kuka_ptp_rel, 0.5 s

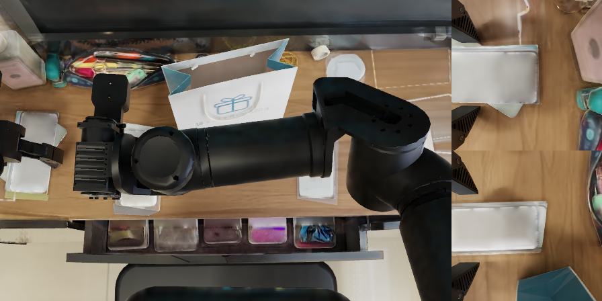R joints -65 -1 94 -93 -146 -8 -84, 285 157 22, 3 3 -100, -1 -100 -3, 92. L joints 56 104 30 -111 133 45 40, 322 355 0, 0 0 -100, -5 -100 0, 86. Camera 152 -2 855, 22 0 -98, 0 -100 0

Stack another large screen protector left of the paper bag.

R: PTP_REL {A1 -2.58, A2 -5.03, A3 7.98, A4 -22.99, A5 5.62, A6 -18.39, A7 -5.15}
R: GRIP(75.5)
L: PTP_REL {A1 -0.86, A2 -0.46, A3 0.09, A4 -0.36, A5 0.70, A6 0.75, A7 1.09}
L: GRIP(71.1)
